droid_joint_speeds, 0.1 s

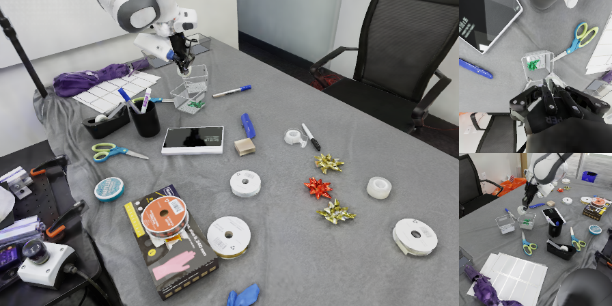R joints 5 28 7 -113 13 155 -16, 663 162 152, 22 20 -95, -26 96 14, 13. Camera 270 -721 611, 39 63 -67, 82 -57 -6

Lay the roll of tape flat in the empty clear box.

[0.24, 0.14, -0.19, 0.28, 0.02, -0.22, 0.72, 1.00]
